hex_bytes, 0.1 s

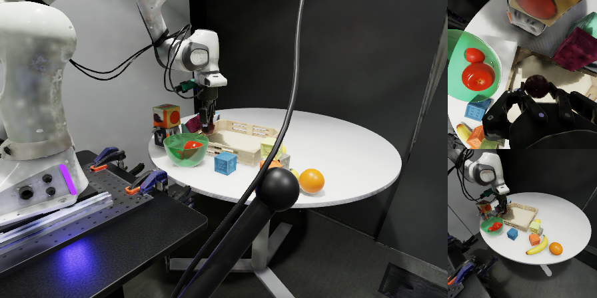R -60 355 1047, 0 100 0, 23 0 97, 54. Camera 437, 0 39 92, 100 0 0

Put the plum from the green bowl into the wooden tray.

7FB80683B800800800D81
